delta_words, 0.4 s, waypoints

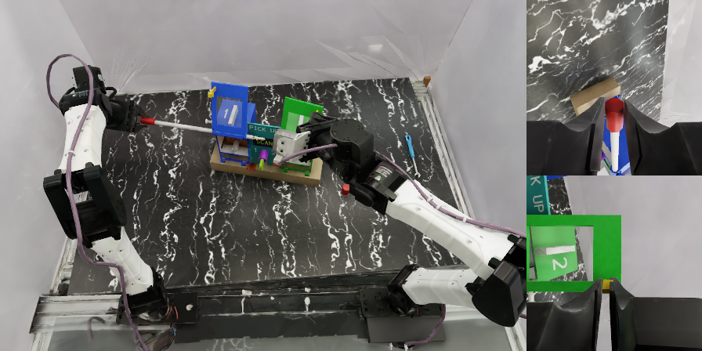R 95 640 530, -49 24 84, 12 -94 33, 9. L -355 768 640, 3 83 56, 17 -56 81, 18. Camera 967, -2 86 51, 100 3 0

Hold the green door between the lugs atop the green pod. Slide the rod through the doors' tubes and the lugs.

R left 2 up 2 away 7 tipaway 1 ccw 7 close 9 L right 0 tipaway 0 close 13
